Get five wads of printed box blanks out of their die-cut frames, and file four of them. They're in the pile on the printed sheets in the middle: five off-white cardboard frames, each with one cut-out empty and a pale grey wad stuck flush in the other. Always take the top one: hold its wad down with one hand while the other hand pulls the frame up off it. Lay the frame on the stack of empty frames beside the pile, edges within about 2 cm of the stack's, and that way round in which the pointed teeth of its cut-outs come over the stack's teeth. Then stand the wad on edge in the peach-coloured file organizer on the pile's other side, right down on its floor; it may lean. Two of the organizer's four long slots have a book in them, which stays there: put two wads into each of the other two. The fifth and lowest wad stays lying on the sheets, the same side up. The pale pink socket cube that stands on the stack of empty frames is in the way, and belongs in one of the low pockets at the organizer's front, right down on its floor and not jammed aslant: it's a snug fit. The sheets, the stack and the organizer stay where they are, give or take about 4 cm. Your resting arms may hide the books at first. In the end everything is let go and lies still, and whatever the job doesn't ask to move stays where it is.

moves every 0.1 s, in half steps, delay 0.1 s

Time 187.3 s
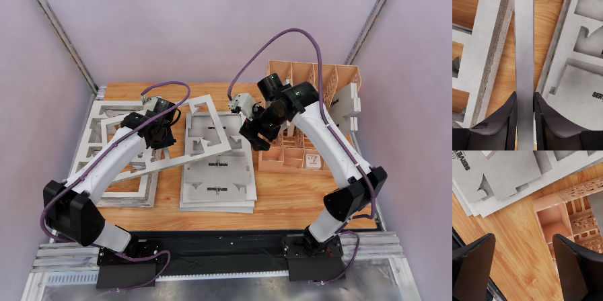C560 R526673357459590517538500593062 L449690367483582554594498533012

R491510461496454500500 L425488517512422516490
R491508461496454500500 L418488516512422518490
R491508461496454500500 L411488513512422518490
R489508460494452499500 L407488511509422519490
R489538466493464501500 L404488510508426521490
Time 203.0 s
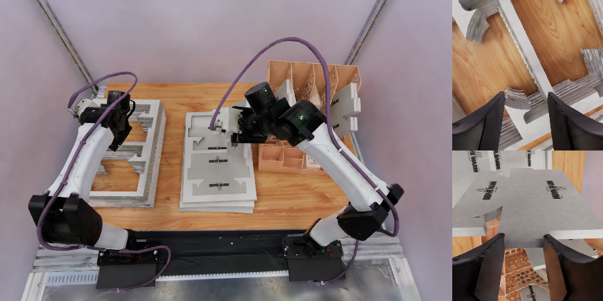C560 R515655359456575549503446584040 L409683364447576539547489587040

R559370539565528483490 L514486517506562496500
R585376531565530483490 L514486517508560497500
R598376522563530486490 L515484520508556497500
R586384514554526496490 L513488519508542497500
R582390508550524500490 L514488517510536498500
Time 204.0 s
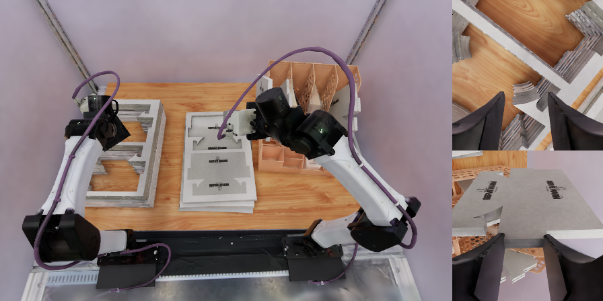C560 R530643361475562574497423563040 L411683365470578555580489559040

R559418511537522505490 L508484512512518497500
R555420509537520505490 L508484512512516497500
R555422509535520505490 L505484513512514497500
R554424507535520505490 L505486513512514497500
R554422507534520507490 L505484513512512497500
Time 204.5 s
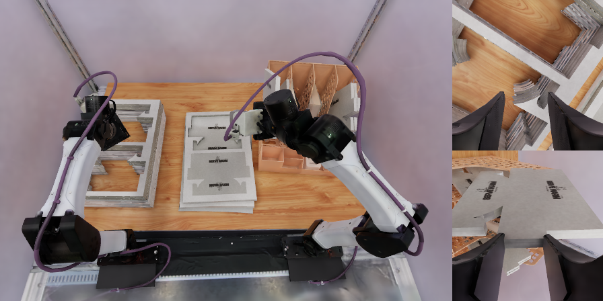C560 R534641362477558578496420559040 L412683365475578557584489553040

R547424508534520508490 L505484513512510497500
R542426508532520508490 L505484513512508497500
R538426508531518509490 L503484512512506497500
R535428509529518509490 L502486510512506499500
R536430507529518509490 L503490508507504499500
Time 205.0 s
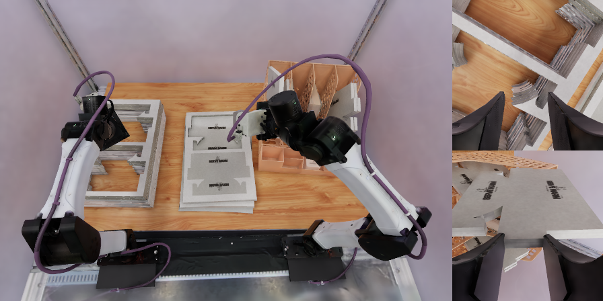C560 R536640361478557579496418557040 L412682366477578559585487550040

R536430507529518509490 L502496505
R534432507527518508490 L500500504
R530444507524516506490
R521460507516512503490
R512476508508508501490
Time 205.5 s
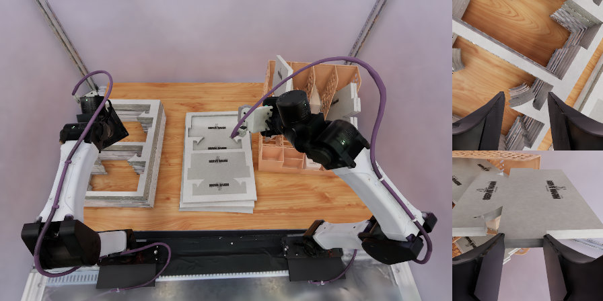C560 R540633362480548586501413549040 L412681367479575562586485548040

R504488506
R501494503
R495502502
R493510501
R493510501
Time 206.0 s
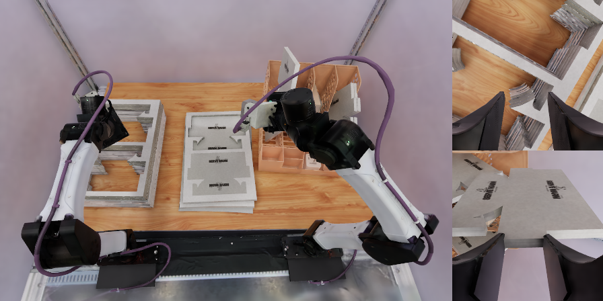C560 R541630362483544588504411545040 L412681367479576562586485548040

R493510501
R496508500
R496506498
R499504497
R499504497
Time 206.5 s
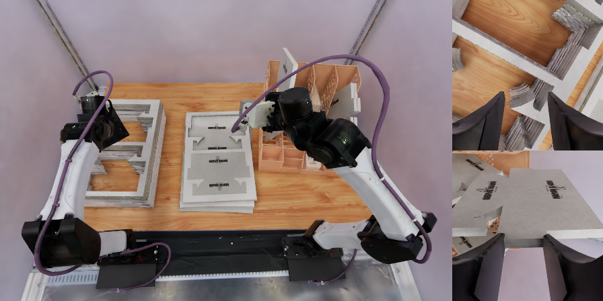C560 R541631363483545588503411546040 L412681367479576562586485548040

R499504497
R500526515487498501490
R502550536475498502490
R503558543470498504490
R498574549465496504490
R492578547462492507490
R490564537465492509490
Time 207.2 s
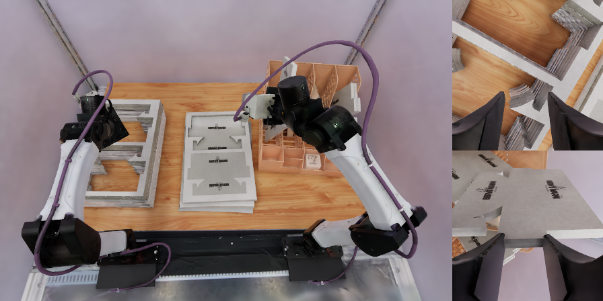C560 R543639371486556581505418557040 L412681367479576562586485548040

R493564541465492511490
R492566542464490512490
R493556534468490512490
R496562538468488514490
R496566538465486515490
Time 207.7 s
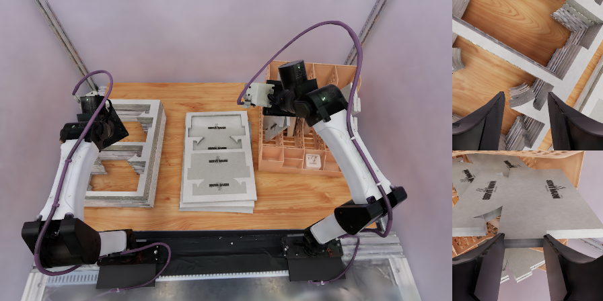C560 R545650381483570569509432572040 L412681367479576562586485548040

R498556530468486512490
R498558534468486514490
R500564530464486512490
R503564528463486514490
R504564530466488513490
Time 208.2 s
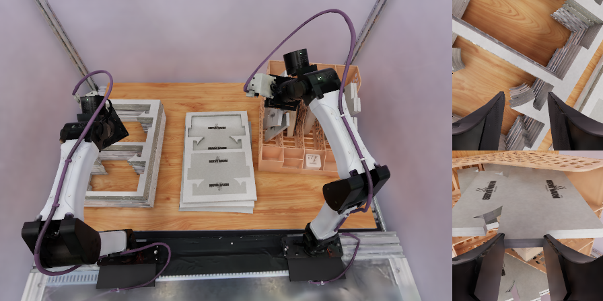C560 R546660391475580555511446583040 L412681367479576562586485548040

R504562526468488512490
R503552523474490510490
R501536512481490509490
R503530508483492508490
R504526506486492507490
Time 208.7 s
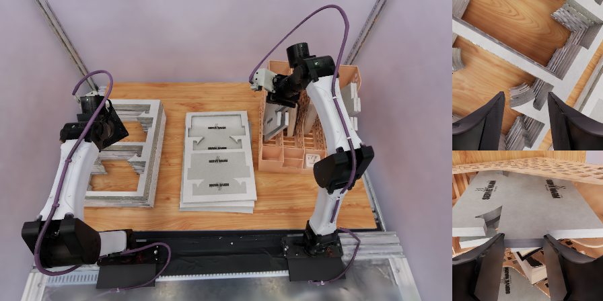C560 R548669397469586541511460591040 L412681367479576562586485548040

R504524506486494507490
R503524503486494507490
R501524503487494505490
R502524501487494505490
R504524502487496505490
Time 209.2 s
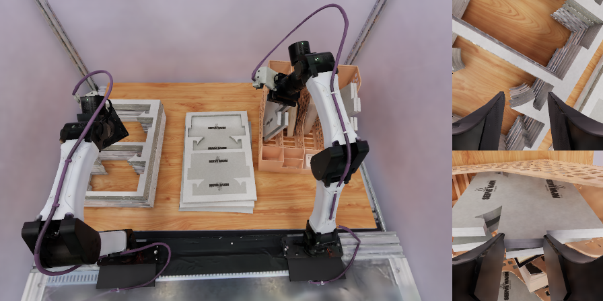C560 R548672399466587536511465593040 L412681367479576562586485548040

R504524502486496507490
R504524502486496507490
R503520499489496506490
R502516495491496505490
R501512492494496504490
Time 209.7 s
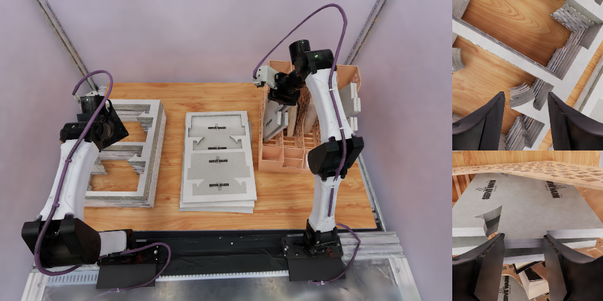C560 R549674401465588533511469595040 L412681367479576562586485548040

R500510491494496504490
R500510491494498504490
R500510491494498504490
R500510491494498504490
R498510490494498504490
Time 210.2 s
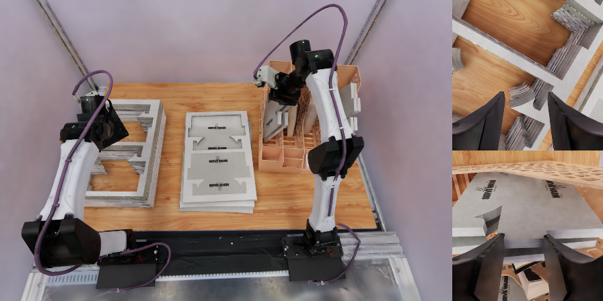C560 R549674402464588532510469595040 L412681367479576562586485548040

R498510490494498504490
R496508489495498502490
R496504489
R496504489
R496502489
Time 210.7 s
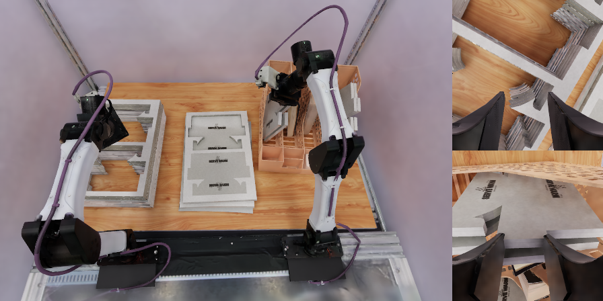C560 R550675402463587532510470595040 L412681367479576562586485548040

R496502489
R496500489
R496500489
R496500489496500500528 L522502501501516503500
R496500489496500500528 L542506503501530503500
R500474476509500500524 L561508505502544505508
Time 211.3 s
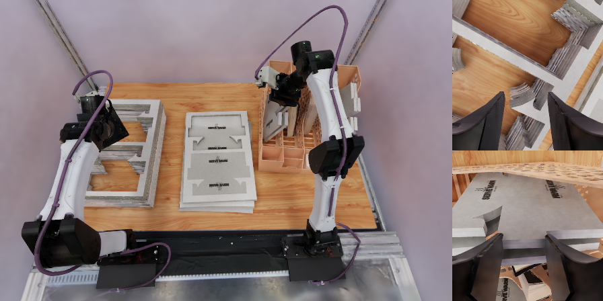C560 R550675402463587531510470595054 L412681367479576562587485547040

R506450461524502495500 L572510506502552505508
R508444462528502497500 L559510504503544503506
R495424463539506496500 L558512502502546505505
R483428469539512496500 L562512503502548505505
R474474471524526495500 L575514503504556506508
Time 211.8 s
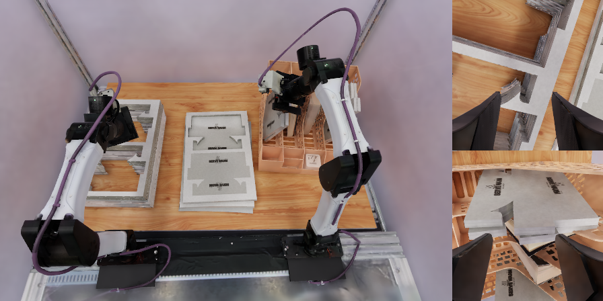C560 R550667392462583540509460591067 L421682368493576565596487526049

R471498481512538499500 L582516503504560506505
R472518494501552503493 L580520503502562505507
R477532498495560506493 L579520504502562505505
R476538496490564509491 L581522505502562505508
R475536491489566510500 L583524506500562504505
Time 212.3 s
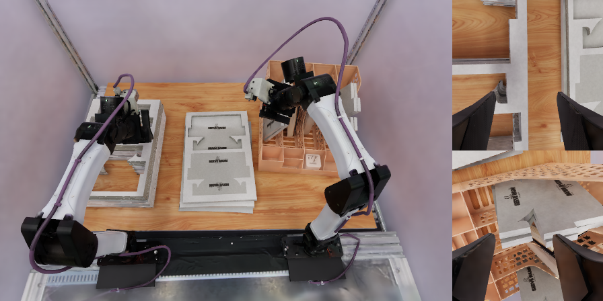C560 R541668384468582547524459588061 L434682369512575565599489495059

R476530489491566511494 L584522507502564505507
R474532489491568511500 L584516507502564505505
R475538487489568510494 L584508509505564504508
R473538488489568510500 L585502511507564503505
R475546493487568510493 L584502507505562502507
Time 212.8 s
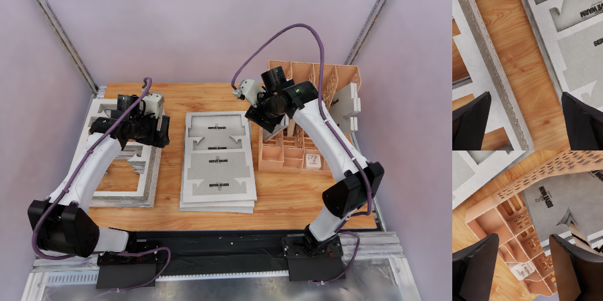C560 R534674378476585547553470580053 L447686369530577556592492462070

R475554498486568507495 L584506502505564502500
R477568507484566506495 L585510501504564502507
R477578512482566505500 L583512495501564503505
R482582521482566505500 L582518493501564503508
R483584528484566506500 L584522489499564502505
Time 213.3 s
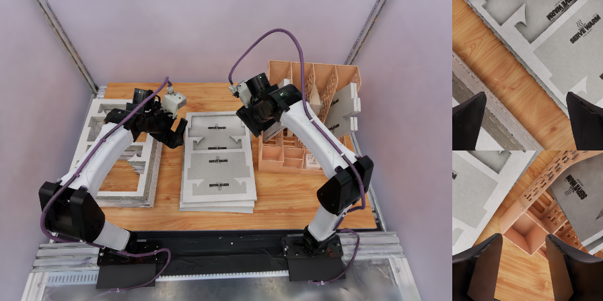C560 R528681375484588545578483561047 L460687372545577546575495434079

R487586540484564506500 L583532486499564502500
R485588548487564505500 L581538486499564502500
R488588556489562506500 L582548484499566502500
R487582560490562507500 L582554484500566500500
R490568566494560508500 L577556484500562500500
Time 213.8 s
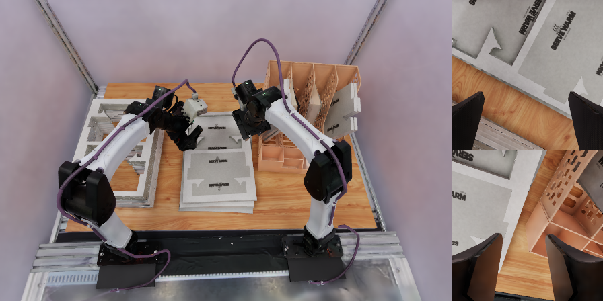C560 R524697377492594534593495535047 L473693373556578529549497413083

R491556564497556507500 L569550483501556498500
R493548556499548506500 L560542483502550496500
R494534543501536503500 L545524483502536496500
R498522534503524499500 L542518484500532496500
R500512530505516498500 L539516482500528496500
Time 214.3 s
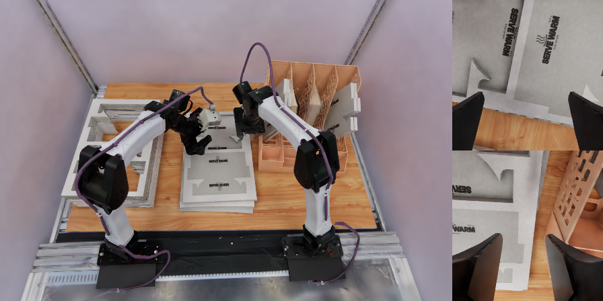C560 R522706383496595530599501511047 L482702373560579515526499403083

R503508528506512496500 L540518483498528495500
R505510524504510495500 L537524477495526496500
R505510524504508495500 L534522478495524496500
R506510525504508495500 L532520477495522496500
R508510521504506495500 L531516479495522496500
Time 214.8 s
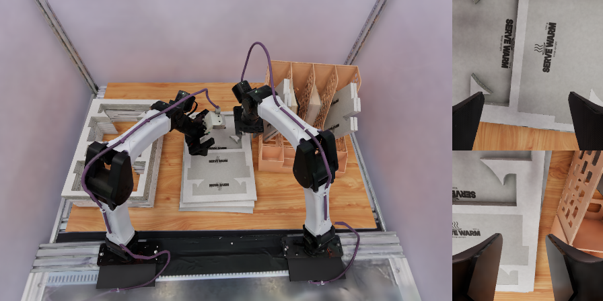C560 R521706384496595531600502508047 L485705373561579510516501401083

R509510515502506495500 L531516479495522496500
R509504510502504495500 L527512479493518497500
R504500506 L522512475493514497500
L518508473493512497500
L518506473493510497500
